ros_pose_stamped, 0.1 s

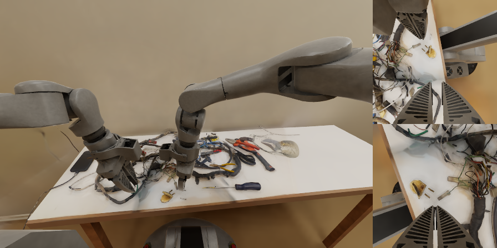R 176 40 32, 2 9 -100, 97 -24 0, 4. L 122 214 113, 9 -21 -97, -99 5 -11, 23. Base. Camera -237 24 576, 87 -1 -50, -1 -100 0
right_pose: {position: {x: 0.1756, y: 0.0396, z: 0.0325}, orientation: {x: -0.788, y: -0.614, z: -0.036, w: 0.027}}
right_gripper: {position: 0.0043}
left_pose: {position: {x: 0.1224, y: 0.2136, z: 0.1132}, orientation: {x: 0.680, y: -0.724, z: 0.108, w: 0.037}}
left_gripper: {position: 0.0233}
base: {forward: 0.0000, left: 0.0000, turn_left: 0.000}

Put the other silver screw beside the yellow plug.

right_pose: {position: {x: 0.1733, y: 0.0417, z: 0.0270}, orientation: {x: -0.789, y: -0.613, z: -0.035, w: 0.029}}
right_gripper: {position: 0.0000}
left_pose: {position: {x: 0.1225, y: 0.2136, z: 0.1132}, orientation: {x: 0.680, y: -0.724, z: 0.108, w: 0.037}}
left_gripper: {position: 0.0253}
